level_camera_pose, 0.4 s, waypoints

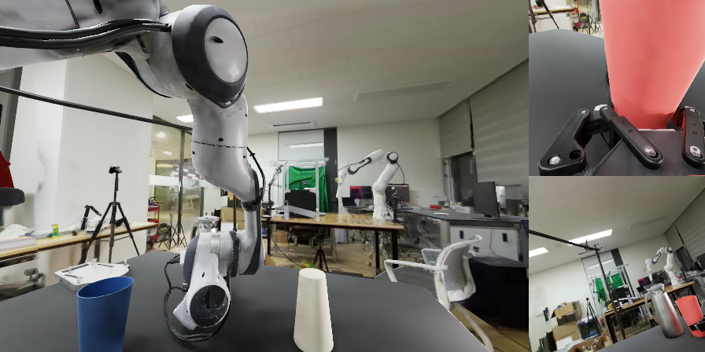R -194 301 685, -29 26 92, 95 0 30, 66. Camera 340, 0 -8 100, 100 -1 0
R452575421471526592595500530066

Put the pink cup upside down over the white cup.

R452567421471526592595500530026
